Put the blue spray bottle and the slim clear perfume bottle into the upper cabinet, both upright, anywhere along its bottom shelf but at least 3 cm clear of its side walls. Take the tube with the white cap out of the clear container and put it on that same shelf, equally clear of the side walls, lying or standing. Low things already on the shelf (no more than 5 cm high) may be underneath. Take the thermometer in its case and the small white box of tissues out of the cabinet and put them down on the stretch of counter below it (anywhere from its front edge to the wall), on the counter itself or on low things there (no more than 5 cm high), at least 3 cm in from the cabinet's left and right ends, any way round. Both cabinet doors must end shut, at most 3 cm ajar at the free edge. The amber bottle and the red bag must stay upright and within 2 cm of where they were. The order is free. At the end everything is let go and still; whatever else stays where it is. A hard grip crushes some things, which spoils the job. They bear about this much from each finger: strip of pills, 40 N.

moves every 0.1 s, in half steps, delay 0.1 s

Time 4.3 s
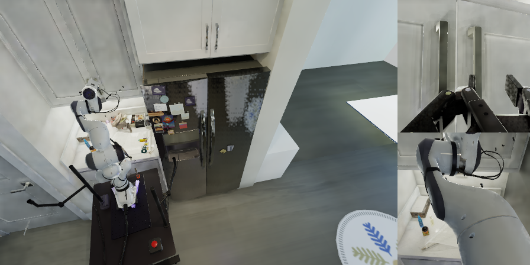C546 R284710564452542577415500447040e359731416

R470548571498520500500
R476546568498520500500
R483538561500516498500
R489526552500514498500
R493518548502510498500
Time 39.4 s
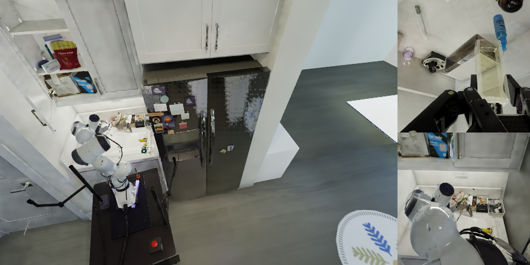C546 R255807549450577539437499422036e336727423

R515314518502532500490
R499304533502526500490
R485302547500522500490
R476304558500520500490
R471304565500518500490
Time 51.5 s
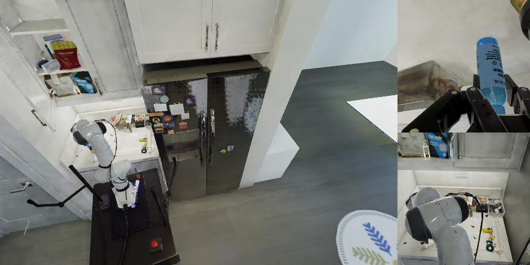C546 R214865554438577517472499404030e306743476

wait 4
R502480500
R500458500
R504420497
R505384493
R521362481498508500490
R542354468496514501490
R576360455494524501490
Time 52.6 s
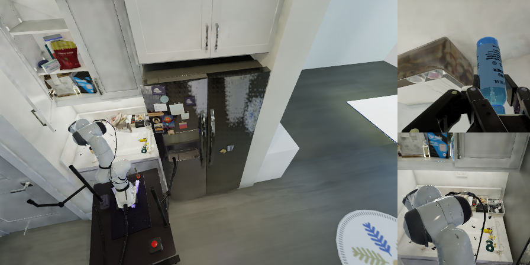C546 R214851558439576521470502405030e310738471

R606366448494532499490
R621384446494536499490
R625400443496538499490
R617414445496536499490
R610424448498536498490
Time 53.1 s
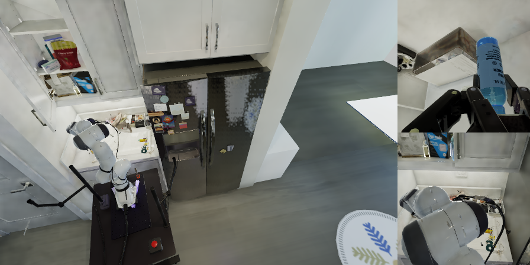C546 R229828555443576532452500412030e325728453

R607422454498536498490
R607420460498536498490
R610398466500540498490
R614380467498542498490
R605358475497540496490
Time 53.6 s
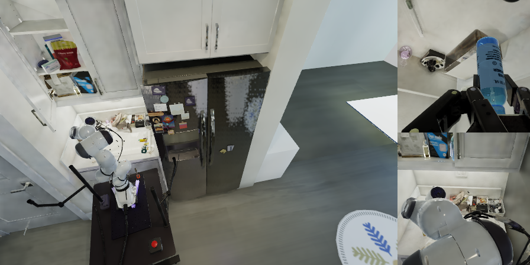C546 R248810551452575544431499427030e338726432

R597342484497540496490
R575334499499534494490
R552328513499530494490
R532326528497528494490
R520328540497526494490
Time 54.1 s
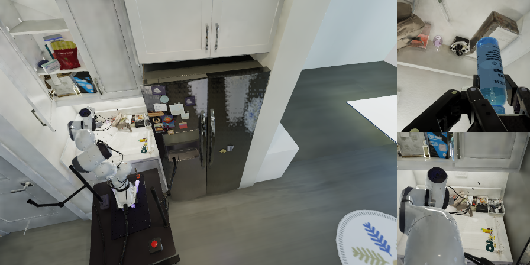C546 R260778551459575553419498441030e340730413

R515330546497526492490
R511330551495524493490
R508330555495524493490
R505330560495524495490
R502338566495524495490
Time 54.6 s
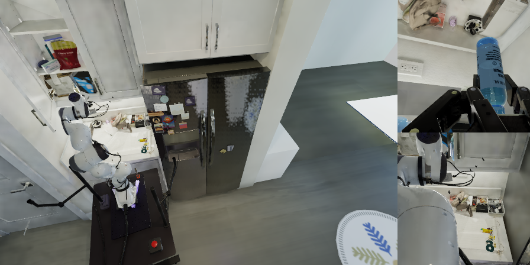C546 R263748556466575557414499450030e336729414

R500346571493524495490
R490376586493520497490
R482402602493518497490
R473444617494514499490
R468474626494512499490
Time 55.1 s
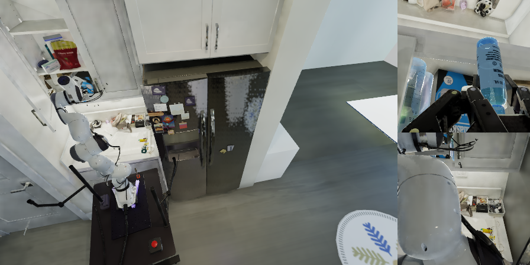C546 R261723567472575560409500458030e332727431

R464496629494510501490
R464506625496508501490
R468510612496508501490
R470512599496508501490
R478512572496508503490
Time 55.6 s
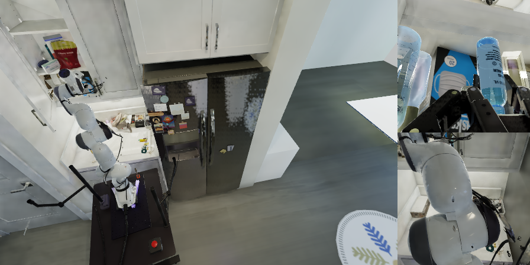C546 R254724587474576560409501459030e329728455

R485512547496506503490
R494512527498506502490
R498512514498506500490
R501512506500508500490
R501516504502508500490
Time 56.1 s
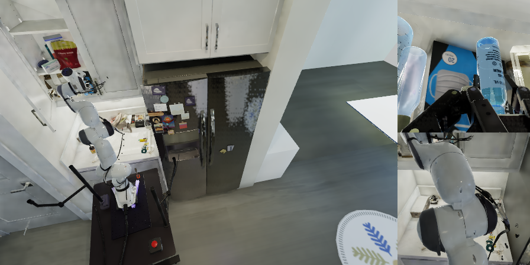C546 R252728595473577558409499459030e328731464

R501514504502508500490
R503512504502508500490
R504506501502508498490
R506502501502508498490
R506500501502508498490
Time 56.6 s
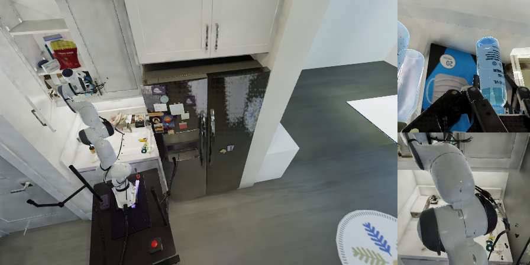C546 R251730595473577558409499459030e328731464

R506500501502508500490
R506502499
R506502499
R506502499
R506500499
